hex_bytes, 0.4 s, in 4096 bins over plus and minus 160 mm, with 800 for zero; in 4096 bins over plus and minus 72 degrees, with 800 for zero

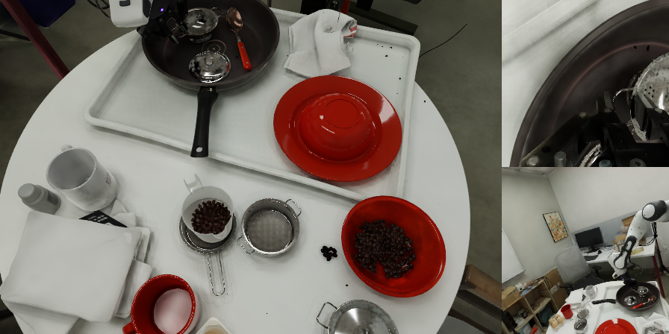R -173 541 626, 21 93 30, 73 -36 59, 26. Camera 584, -1 89 45, 100 1 0

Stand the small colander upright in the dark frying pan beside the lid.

8028047F68017FB7FB875
